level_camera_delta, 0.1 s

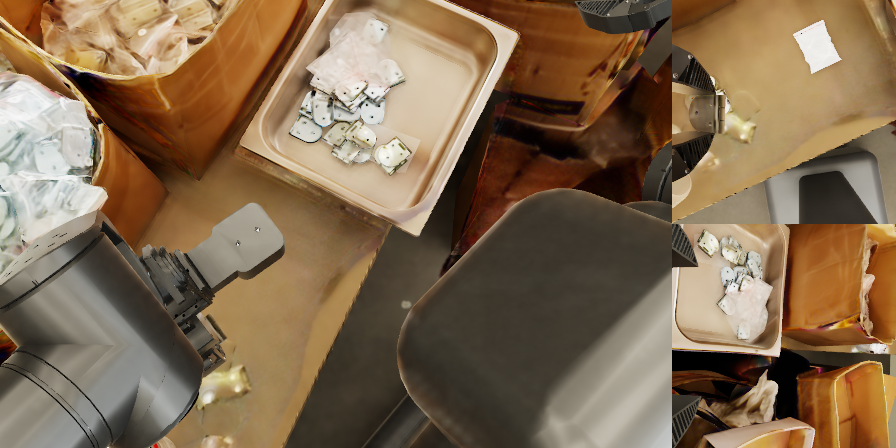R 270 675 505, -77 57 29, 35 0 94, 94. L -143 741 108, 4 100 3, 60 0 -80, 32. Camera 915, 0 95 30, 100 0 0

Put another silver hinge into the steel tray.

L503502508501500500489
